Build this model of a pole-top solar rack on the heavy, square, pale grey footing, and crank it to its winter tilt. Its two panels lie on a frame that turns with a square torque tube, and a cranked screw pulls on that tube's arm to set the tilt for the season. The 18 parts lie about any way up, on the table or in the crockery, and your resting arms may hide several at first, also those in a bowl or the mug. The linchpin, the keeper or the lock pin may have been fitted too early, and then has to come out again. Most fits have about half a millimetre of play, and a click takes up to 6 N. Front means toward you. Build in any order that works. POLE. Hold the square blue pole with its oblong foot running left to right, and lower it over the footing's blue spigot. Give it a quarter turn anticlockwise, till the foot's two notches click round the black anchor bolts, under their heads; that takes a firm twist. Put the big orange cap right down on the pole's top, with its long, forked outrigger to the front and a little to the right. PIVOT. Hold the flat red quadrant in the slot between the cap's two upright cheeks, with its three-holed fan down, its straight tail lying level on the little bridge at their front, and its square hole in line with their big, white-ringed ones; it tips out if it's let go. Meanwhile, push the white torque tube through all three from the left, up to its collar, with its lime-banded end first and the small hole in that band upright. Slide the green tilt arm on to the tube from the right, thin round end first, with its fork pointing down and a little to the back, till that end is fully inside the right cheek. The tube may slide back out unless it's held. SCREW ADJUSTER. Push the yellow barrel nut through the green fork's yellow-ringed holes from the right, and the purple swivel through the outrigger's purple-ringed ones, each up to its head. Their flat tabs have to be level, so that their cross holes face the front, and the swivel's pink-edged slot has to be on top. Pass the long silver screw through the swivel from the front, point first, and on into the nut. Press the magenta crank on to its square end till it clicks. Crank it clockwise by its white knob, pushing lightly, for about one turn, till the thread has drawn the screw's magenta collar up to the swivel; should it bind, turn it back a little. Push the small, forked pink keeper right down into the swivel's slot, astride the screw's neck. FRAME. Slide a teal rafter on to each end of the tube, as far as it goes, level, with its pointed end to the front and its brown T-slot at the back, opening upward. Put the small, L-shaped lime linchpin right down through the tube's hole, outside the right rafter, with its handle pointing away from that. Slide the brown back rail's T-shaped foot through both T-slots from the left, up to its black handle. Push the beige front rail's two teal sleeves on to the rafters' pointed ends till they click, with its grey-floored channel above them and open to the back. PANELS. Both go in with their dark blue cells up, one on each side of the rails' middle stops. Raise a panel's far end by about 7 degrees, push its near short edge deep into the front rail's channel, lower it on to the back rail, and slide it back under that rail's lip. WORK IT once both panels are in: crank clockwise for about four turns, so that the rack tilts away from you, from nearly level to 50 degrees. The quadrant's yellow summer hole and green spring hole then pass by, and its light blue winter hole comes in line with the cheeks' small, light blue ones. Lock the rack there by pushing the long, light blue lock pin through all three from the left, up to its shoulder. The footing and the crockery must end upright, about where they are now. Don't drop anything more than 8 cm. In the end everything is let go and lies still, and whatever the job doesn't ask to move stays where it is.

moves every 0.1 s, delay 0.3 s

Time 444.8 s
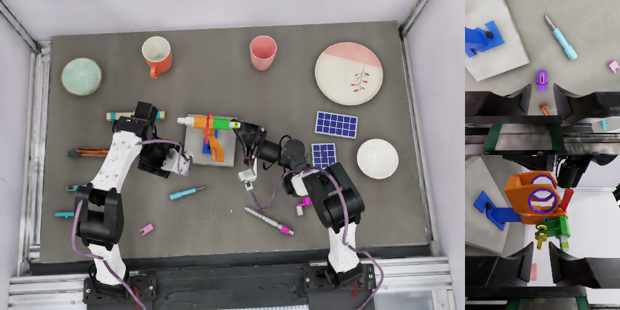C575 R495829359404498530502400499033 L448850335540590485462501407050

R500499500501500501467
R500499500501500500479
R500498500501500500490
R500498500501500500492
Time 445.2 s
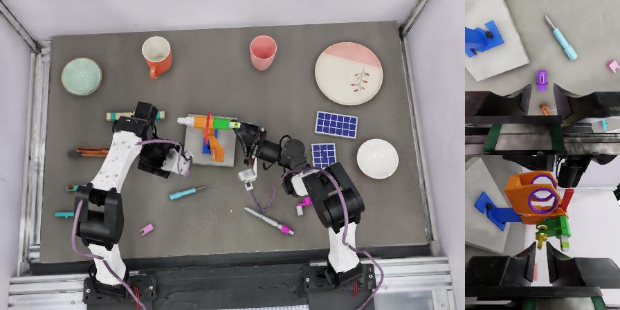C575 R495829359404498529502400500016 L448850335540590485462501407050

R500499500501500500492
R500499500501500500492
hold
hold
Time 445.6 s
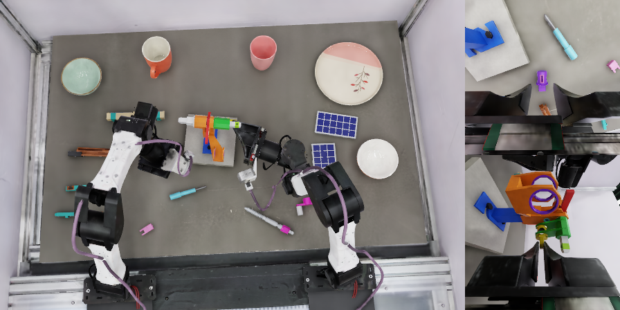C575 R495829359405498530502400500009 L448850335540590485462501407050

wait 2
R499499500500500500492
R498500500498501500492
R496499499
R493498498
R493498497497500500492
R495498497
R497498498
R498498498
R498498498
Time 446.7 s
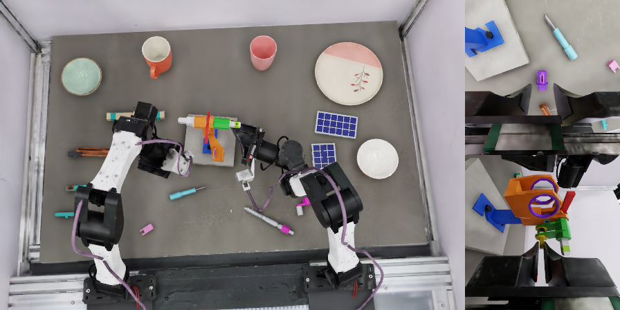C575 R494829358405498531502400500009 L448850335540590485462501407050

R498498498
R498498498
R498498498
R499498498
R499498498
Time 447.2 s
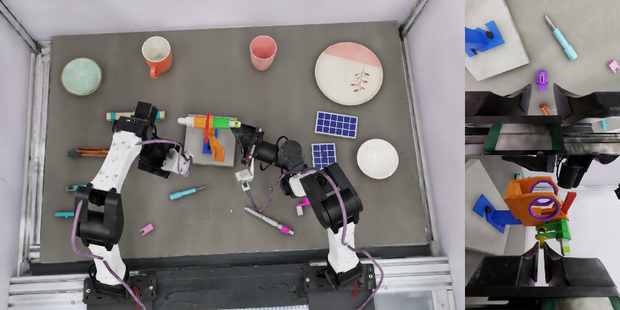C575 R494829358405499531502400502009 L448850335540590485462501407050

hold
hold
hold
R500499499501500500514
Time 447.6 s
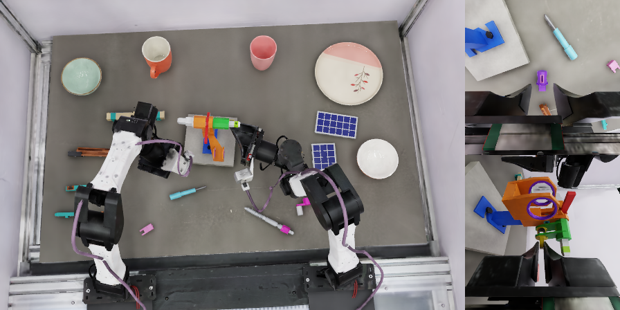C575 R493829358405499531502400503009 L448850335540590485462501407050

hold
R500499499501500500520
R501499501501500500509
R503499502501500500506
R503499502
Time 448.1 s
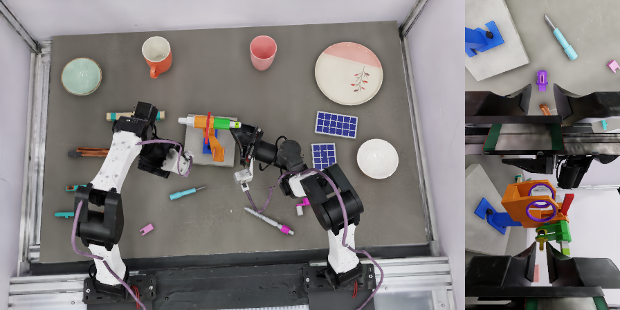C575 R492829358405499530502400503023 L448849335540590485462501407050

R503499502
R502499502
hold
hold
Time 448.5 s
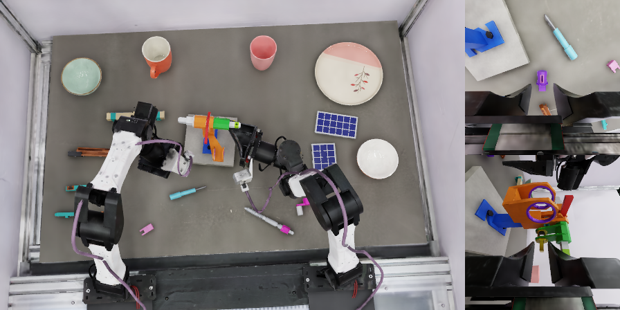C575 R492829357405499530502400503029 L448849335540590485462501407050

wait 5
R507499500
R513499499
R512499499
R513499495501501500500
R511501491
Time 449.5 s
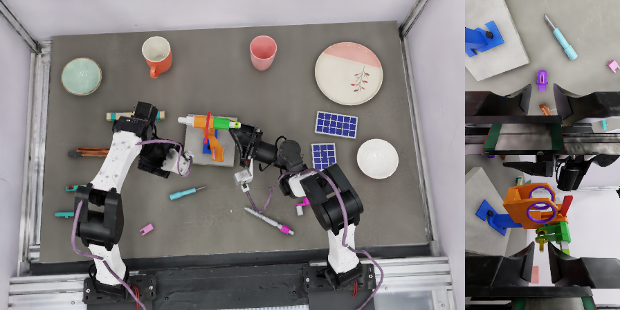C575 R493829358404499529502400503029 L448849335540590485462501407050

R511503489
R511503492
R511503493499501500500
R511504492
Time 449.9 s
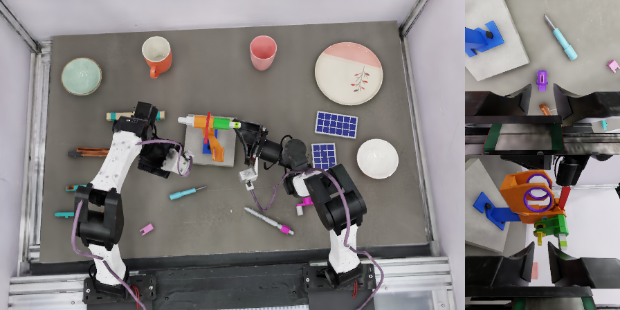C575 R497828358405499530502400502029 L448849335540590485462501407050

R511504492
R508504493
R505504494
R502504493
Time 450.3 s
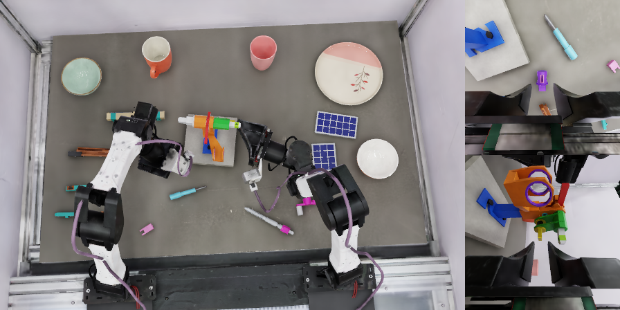C575 R500828358405498531502400502029 L448849335540590485462501407050

R501504493
R502504493
R502505493
R501504494
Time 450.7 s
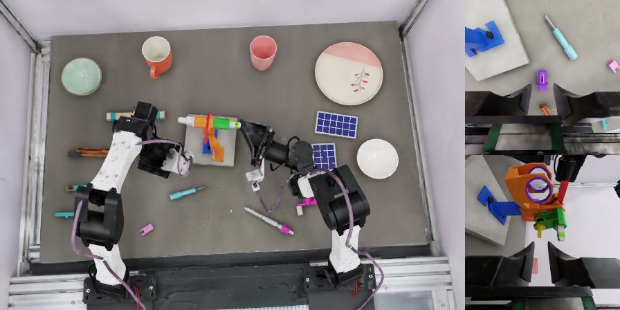C575 R501828358405498532503400502029 L448849335540590485462501407050

R500502497
R500500498
hold
hold
